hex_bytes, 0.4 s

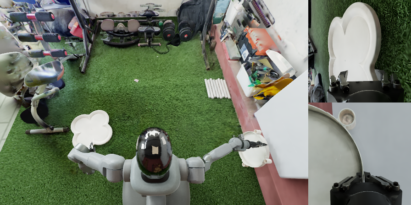R 922 1316 324, 98 22 2, 22 -98 0, 5. L -638 1567 390, -27 53 80, 17 84 -51, 65. Camera 1641, -1 87 49, 100 1 0

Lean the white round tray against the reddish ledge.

7FF7BB83D7F78057F7FEC80080080080080080052B
